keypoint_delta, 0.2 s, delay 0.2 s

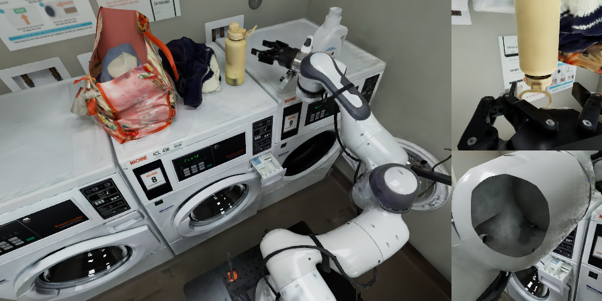R 125 437 883, -82 -3 57, -57 -4 -82, 88. Camera 642, 0 78 63, 100 0 0

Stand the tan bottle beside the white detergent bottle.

R507480493504495505497503499
